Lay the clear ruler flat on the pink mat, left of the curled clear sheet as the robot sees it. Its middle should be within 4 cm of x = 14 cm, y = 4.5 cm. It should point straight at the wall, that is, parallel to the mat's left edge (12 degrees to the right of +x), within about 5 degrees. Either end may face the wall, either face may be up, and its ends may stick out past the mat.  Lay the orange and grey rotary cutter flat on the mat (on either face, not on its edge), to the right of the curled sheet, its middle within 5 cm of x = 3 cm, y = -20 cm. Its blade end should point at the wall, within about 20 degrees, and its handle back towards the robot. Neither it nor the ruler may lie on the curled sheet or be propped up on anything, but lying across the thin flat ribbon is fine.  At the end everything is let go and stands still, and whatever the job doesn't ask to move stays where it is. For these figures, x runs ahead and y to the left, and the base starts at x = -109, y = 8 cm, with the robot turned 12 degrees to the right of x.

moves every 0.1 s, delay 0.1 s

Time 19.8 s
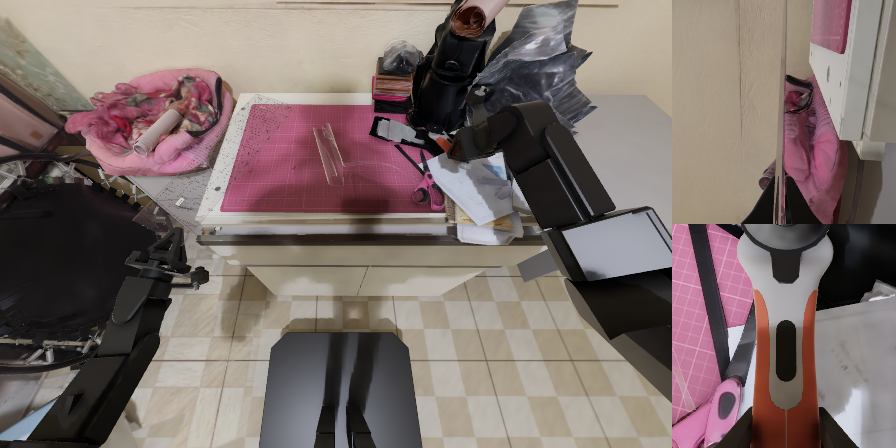C560 R571603359487587548597501526028e609579266 L410614312511493599501600506003e400587194

R473496500504504500490 L544488498503492498498
R474498499 L536487498503496498498
R471500498502500501490e491503506 L532487500503496498498
R477502497502503500490e492502506 L532487503502493500498
R472500498503502500490 L541488504503492498498
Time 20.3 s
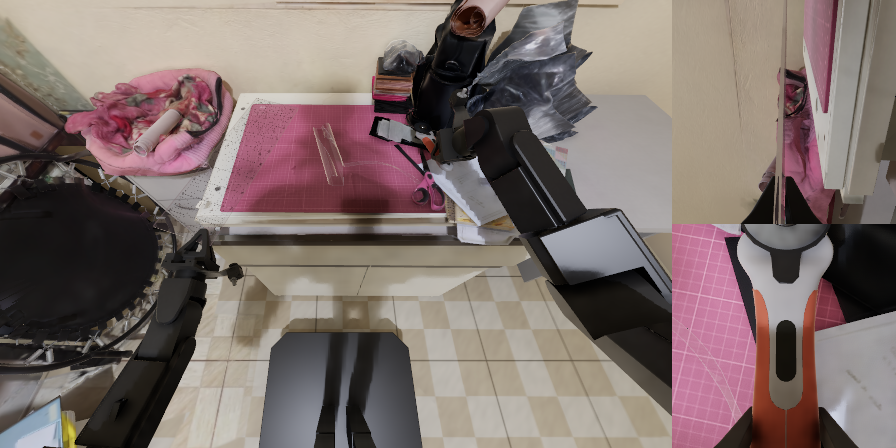C560 R561604359490585551598500519028e604581269 L424615311497496600498600504003e410594192

R478497500503501501490 L535485504504497497498
R474498499502501501490 L529482509504496498498
R476500499503504500490 L528483510503493500498
R468501498503503502490e482505509 L539483512504493498498
R473501497e489501507 L533483508505497497498
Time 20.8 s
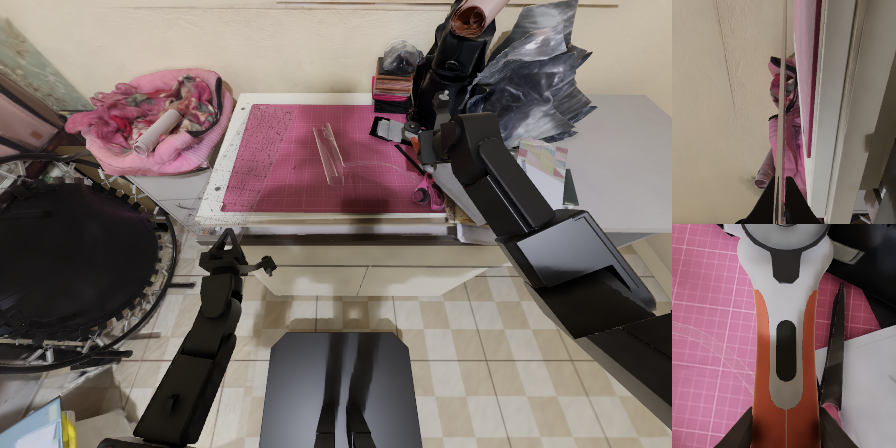C560 R551604359493583556599499513028e598584271 L439617313484499599497600501003e424601193

R476501498502501500490 L526484510505496498498
R475499500503505501490 L527487512504493500498
R465500499503503502490 L532489514503493498498
R460504498503503502490 L536495513502495498498
R466507498503505501490 L528499511502494499498
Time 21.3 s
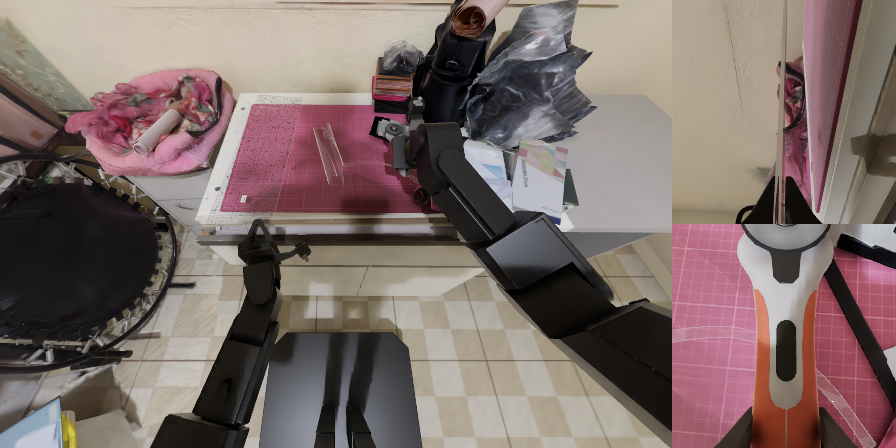C560 R538605358495580559600501507028e588588274 L454614318475496597498600504003e439607199

R472508497501503501490e479504507 L519499510502496499498
R479518497499502500490e485504502 L516501507501499499498e504503513
R489520500500502499490 L509502504501499500498e495502511
R493521500500503500490 L506501505
R493519498 L502502504500500500498
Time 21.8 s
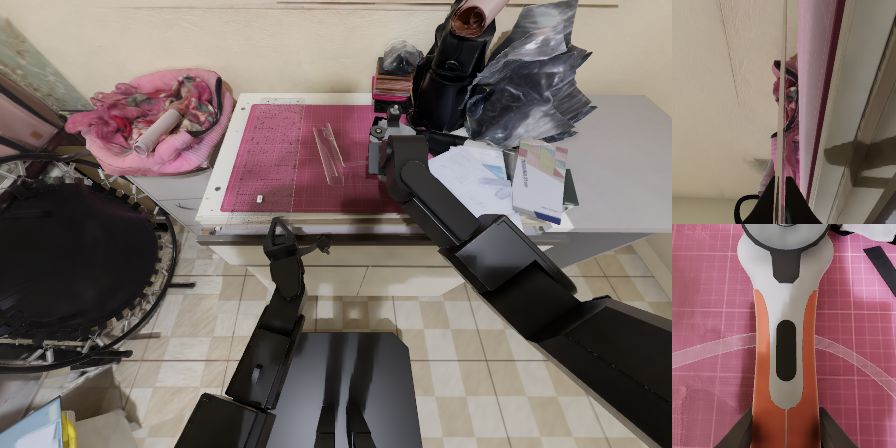C560 R528609358497578562600502503028e580590276 L462617321469497595499600503003e446609204

R498517498 L500503502
R502515500 L500501502500500500498
R502513500 L499500502e490500507
R501511499 L499498502501500499498e489500508
R499509499 L499498503500501500498
